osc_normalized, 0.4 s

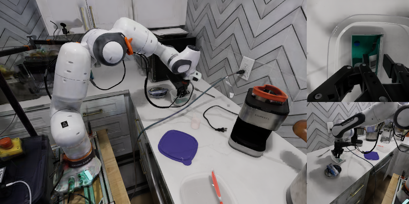R 647 133 38, -2 21 -98, 3 98 21, 30. Camera 120 -563 592, 35 74 -57, 90 -44 -2

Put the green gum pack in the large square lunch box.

[0.000, 0.047, 0.060, 0.000, 0.001, -0.001, 0.32]
